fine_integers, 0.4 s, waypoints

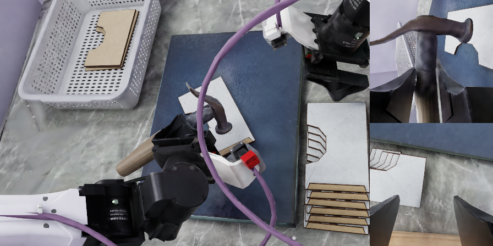R 378 -197 104, -8 49 -87, 99 13 -2, 73. L 264 28 144, 93 -14 -33, -36 -27 -90, 30. Camera -19 -189 717, 43 33 -84, 13 -95 -30
37798,-19745,10447,-17880,-20308,-4526,7257,26409,2789,14373,-16554,13913,-13089,2962

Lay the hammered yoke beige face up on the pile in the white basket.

37793,-19741,10446,-17872,-20313,-4530,7164,25133,8864,12274,-19189,14881,-12367,0
